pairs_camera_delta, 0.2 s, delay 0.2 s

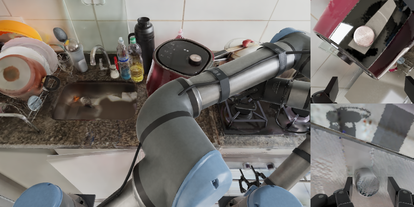R 447 323 931, -19 -77 62, -92 36 17, 50. L 240 -73 631, -79 -25 56, -30 95 1, 88. Camera 751, -1 -64 -77

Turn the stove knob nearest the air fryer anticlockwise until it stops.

R: position x=-5 y=+2 z=+1 rotation rx=+1.0 ry=+4.3 rz=-3.5 grip=+1 | L: position x=+0 y=+0 z=+0 rotation rx=+0.0 ry=+0.1 rz=-0.1 grip=-1
